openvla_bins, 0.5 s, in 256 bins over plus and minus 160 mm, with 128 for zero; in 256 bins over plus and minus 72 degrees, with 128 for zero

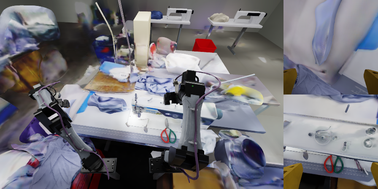R 199 38 648, 0 24 97, 100 -2 0, 93. L -620 103 834, -16 48 86, 93 -23 29, 92. Camera 828, 1 -66 -75

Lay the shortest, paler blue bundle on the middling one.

128 128 128 128 128 128 255 105 145 120 126 136 134 255
